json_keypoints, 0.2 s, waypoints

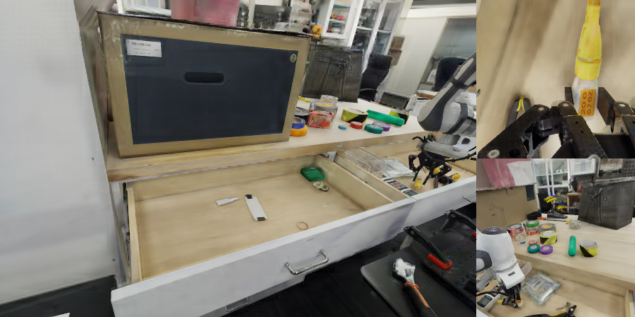R 392 -317 -121, -2 1 -100, 92 38 -2, 27. Camera 33 705 311, 78 -42 -47, -43 -90 10
{"arm": {"points": [395.0, -317.9, -0.7, 370.5, -325.8, -120.2, 413.7, -308.0, -121.1]}}

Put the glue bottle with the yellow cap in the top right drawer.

{"arm": {"points": [397.4, -321.5, -10.8, 387.9, -325.6, -130.8, 406.7, -317.8, -130.9]}}
